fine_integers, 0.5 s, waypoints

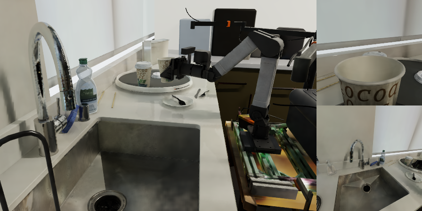R 428 -193 113, 91 -41 3, -41 -91 -1, 70. Camera 280 972 403, 15 -92 -36, -99 -16 1
42782,-19312,11304,19569,-4307,20221,6977

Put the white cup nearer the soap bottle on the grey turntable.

42537,-26177,10175,18665,-5474,19541,6724
